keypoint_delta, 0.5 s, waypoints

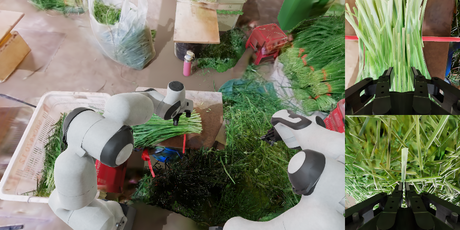R 519 1047 456, -32 93 20, -47 3 -88, 4. L 12 1017 552, 1 100 0, -8 0 -100, 32. Camera 1130, -1 86 50, 100 1 0

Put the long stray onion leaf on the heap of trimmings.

R501500500496499497500499505 L501501500498501503499501494
